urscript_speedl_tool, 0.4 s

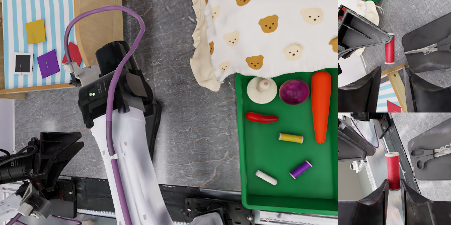R -292 448 -55, -80 52 -31, 32 80 52, 19. L -354 419 -74, 81 58 13, -37 67 -65, 35. Camera 675, -29 96 0, 96 29 0

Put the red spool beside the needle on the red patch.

speedl(in_tool([-0.001, -0.002, 0.000, 0.01, 0.00, 0.02]), a=5) # right
rq_move(238) # right
speedl(in_tool([0.001, 0.000, 0.001, 0.01, 0.01, 0.00]), a=5) # left
rq_move(147) # left
